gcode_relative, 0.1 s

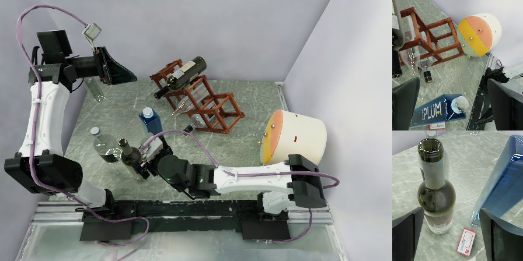R 148 143 251, 64 74 -18, 76 -64 8, 68. L 353 184 409, 35 -93 -13, -74 -36 56, 85. Camera -126 -3 854, 52 -4 -85, -1 -100 4

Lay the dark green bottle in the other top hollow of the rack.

T1 G91 G1 X-0.1 Y2.7 Z-0.3 A0.2 B0.3 C0.1 S68.8
T2 G91 G1 X0.0 Y0.0 Z0.0 A0.0 B0.0 C0.0 S84.8
